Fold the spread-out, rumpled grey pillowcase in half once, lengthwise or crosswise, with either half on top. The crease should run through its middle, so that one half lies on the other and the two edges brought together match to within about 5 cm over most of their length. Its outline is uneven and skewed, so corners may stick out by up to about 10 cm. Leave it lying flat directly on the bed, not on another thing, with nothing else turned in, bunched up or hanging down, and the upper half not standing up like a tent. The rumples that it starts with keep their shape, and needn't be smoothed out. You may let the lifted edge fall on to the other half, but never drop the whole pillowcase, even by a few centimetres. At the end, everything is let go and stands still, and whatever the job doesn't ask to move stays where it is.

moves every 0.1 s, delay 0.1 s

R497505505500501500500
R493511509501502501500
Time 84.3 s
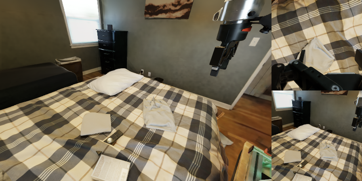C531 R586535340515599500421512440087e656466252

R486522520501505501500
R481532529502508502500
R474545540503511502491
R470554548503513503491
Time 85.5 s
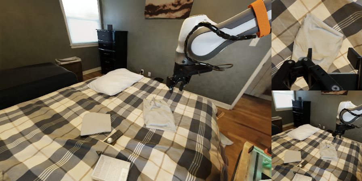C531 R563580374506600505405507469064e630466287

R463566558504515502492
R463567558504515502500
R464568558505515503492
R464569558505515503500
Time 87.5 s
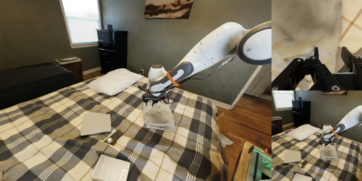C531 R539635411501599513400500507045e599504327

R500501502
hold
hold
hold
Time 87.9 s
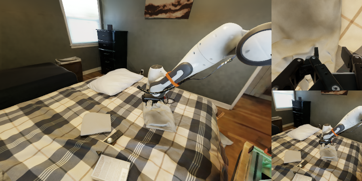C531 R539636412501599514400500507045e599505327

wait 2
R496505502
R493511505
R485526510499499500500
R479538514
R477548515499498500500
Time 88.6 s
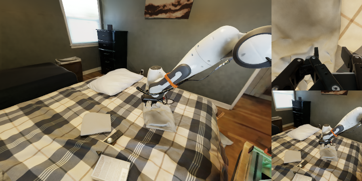C531 R537640414501599515400500507045e597510329

R477553515
R482549512
R486543510
R491531507
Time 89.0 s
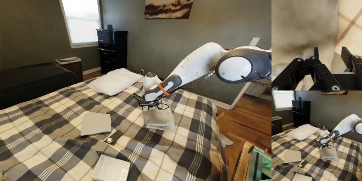C531 R533655417501599514400501506045e594522332

R493522505
R495511503499499500460
R496505502499499500460
R498505500498499500460
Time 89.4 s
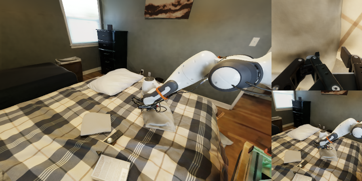C531 R531658419501599515400500505033e593528334

R499506498498499500467
R503509496497499499476
R504509496497499499485
R505509496497499499491
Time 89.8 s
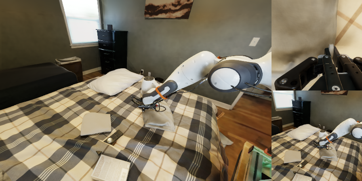C531 R530658419500599516400499505009e592529333

R505506496497499499491
R504505496498500499491
R504504496
R503504497
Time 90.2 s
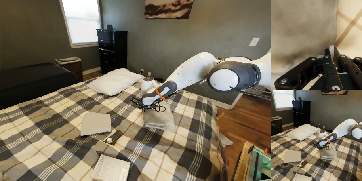C531 R530659419501599515400500505009e592530334

R503503497
R503503497
R503503497
R503503497
R503503497
R503503497
R503503497
R503503497
R503503497
R502503497
R502503497
R502503497
R502503497
R502502497
R502502497
R503495497498500501491
R504487497497500502491
R507471498496499505491
R510454498495499508491
R516437497494498513491
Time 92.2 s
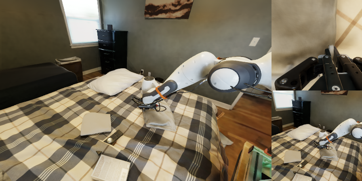C531 R531658420499599513400498504009e596527335

R520423496495497517491
R528419494496497521491
R536421491498497524491
R547432488499497526491
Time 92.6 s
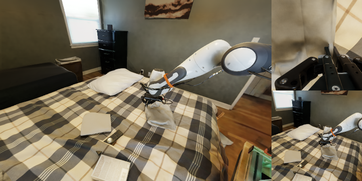C531 R537641423480598507402480503009e610515339

R556443486500497526491
R564460486501498525491
R568473487502498524491
R567488487503499521491
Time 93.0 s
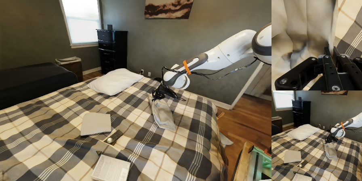C531 R554630422454589504411454502009e636506342

R564498489503499520491
R557511492504499517491
R550520494504499516491
R542527497504500513491
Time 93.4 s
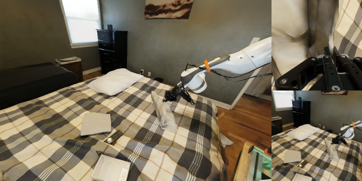C531 R575633420438579503421438500009e662510342

R536531498504500510491
R526528498504500507491
R519524500504500504491
R511516503504500502491
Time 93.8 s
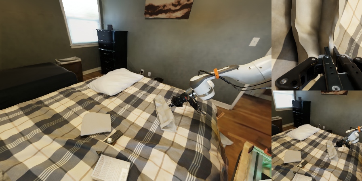C531 R587644418431572504428431499009e676520342

R507510505504500500491
R503504505504499499491
R502499505503499498491
R502497504503500497491
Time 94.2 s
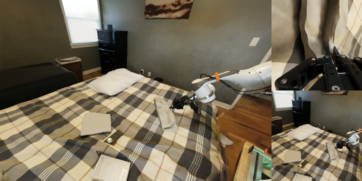C531 R588647419429570505430429498009e679525342

R502496503503500497492
R502496503503500497492
R502496503503500497492
R502497502502500497492
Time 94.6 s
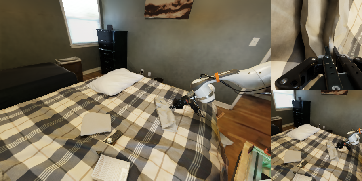C531 R588647419429570506430429497009e679525342

R502497500
R502498498
R501499497
R501499497
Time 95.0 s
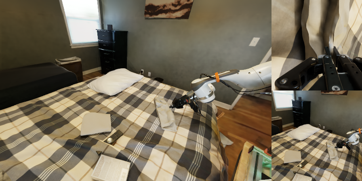C531 R589647420430571507429430496009e679525342

R501499496
R501500497
R502501497
R502502498
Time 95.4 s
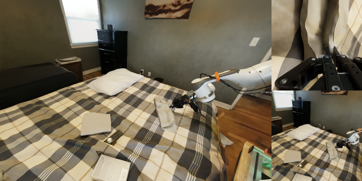C531 R588646420430571507428430496009e679524342

R502502499
hold
hold
hold
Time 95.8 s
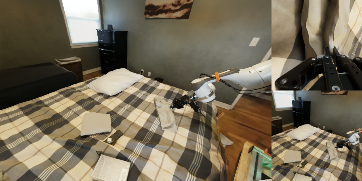C531 R589646419431572506428431497009e678524342

hold
R500498500500500501540
R502497500500500501540
R506492499500499498540
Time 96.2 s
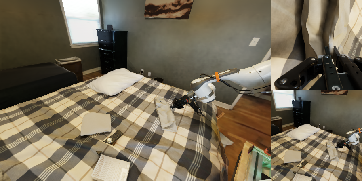C531 R589646419431572506428431497018e678523341

R510486499501499495540
R512473494501499490540
R513462490501499485540
R509449483502499479540
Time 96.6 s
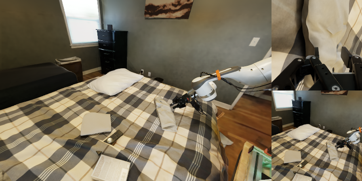C531 R591641420435576507424435496052e674515340

R505441478502499475535
R503441475503499474526
R503444475503499475518
R505453476502499479509
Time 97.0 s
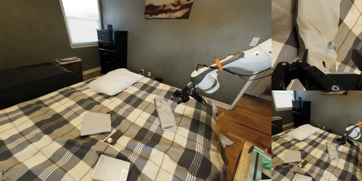C531 R590625416453588508412453495086e661495333

R508463477501499482500
R510477480499499487500
R510487483499499491500
R509497486498498494500
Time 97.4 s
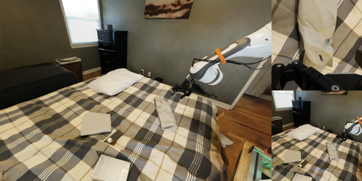C531 R590613412467594511406467494087e648481323

R507504489497498497500
R504507491497498498500
R502508492497498499500
R501508492497498500500
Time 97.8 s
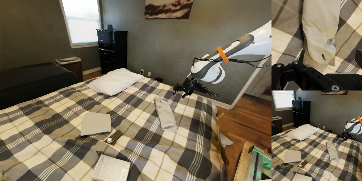C531 R592612411469594512405470495087e647479320

R500507492497498500500
R499506494498498500500
R499504497
R499503499
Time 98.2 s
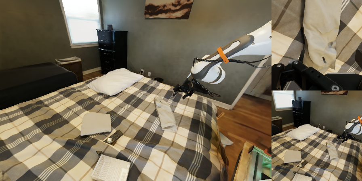C531 R592613409470595509405470494087e647479320

R499502501
R499502501
R499502502
R499502502
R499501502
R499500503
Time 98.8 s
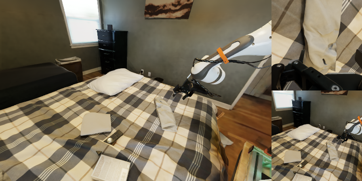C531 R592614409470595509405470494087e647479321

R499499503
R498499503
R498499503
R498499502
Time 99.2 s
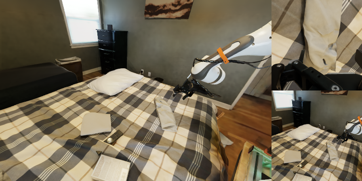C531 R592614409470595509405470494087e647479321

R499500502
hold
hold
hold
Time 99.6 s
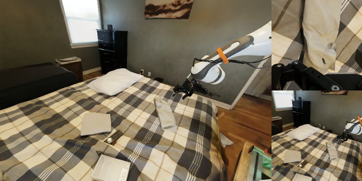C531 R592614410469595509405470493087e647480321

hold
hold
hold
hold
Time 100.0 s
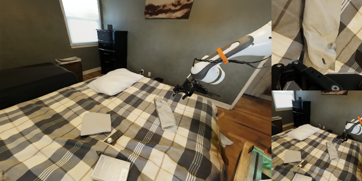C531 R592614410469595509405470493087e647480321

hold
hold
hold
hold
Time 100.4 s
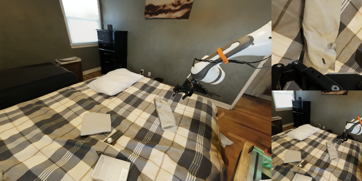C531 R592614410469595509405470493087e647480321

hold
hold
hold
hold
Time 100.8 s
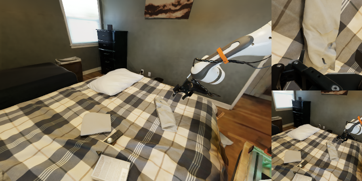C531 R592614410469595509405470493087e647480321

done
